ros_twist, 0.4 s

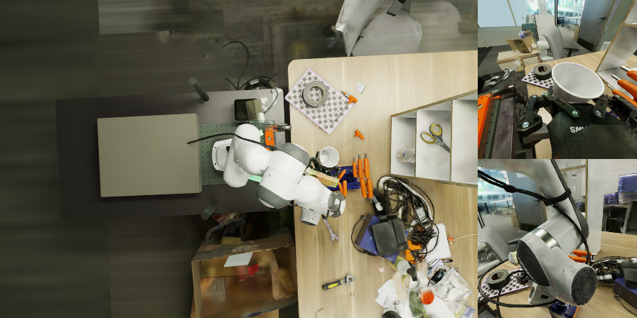R 384 -1 215, 31 85 -44, 94 -34 0, 80. Camera 44 -2 1996, -4 -1 -100, 100 -1 -4

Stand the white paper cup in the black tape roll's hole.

twist: {linear: {x: 0.003, y: 0.120, z: -0.005}, angular: {x: 0.01, y: -0.01, z: 0.12}}
gripper: {position: 0.080}
